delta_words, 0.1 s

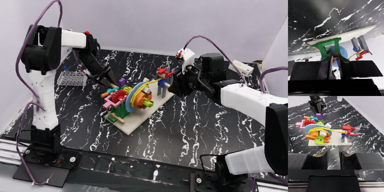R 112 540 626, -66 37 65, 69 -5 72, 33. L -136 628 720, 54 83 -16, 62 -26 74, 18. Camera 716, 0 69 72, 100 0 0

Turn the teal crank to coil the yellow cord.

R right 0 tipaway 0 open 1 L right 0 close 18
